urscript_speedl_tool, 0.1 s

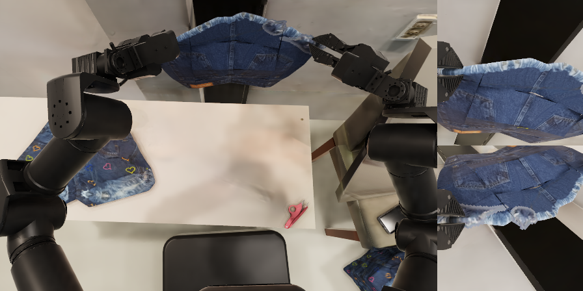R 244 589 416, -40 52 75, 40 -64 66, 9. L -119 591 423, 30 64 71, 26 66 -70, 9. Camera 913, 0 97 26, 100 0 0

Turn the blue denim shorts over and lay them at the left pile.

speedl(in_tool([-0.001, -0.004, -0.001, 0.00, 0.00, 0.00]), a=5) # right
rq_move(255) # right
speedl(in_tool([0.004, -0.002, 0.003, 0.00, 0.00, 0.00]), a=5) # left
rq_move(255) # left
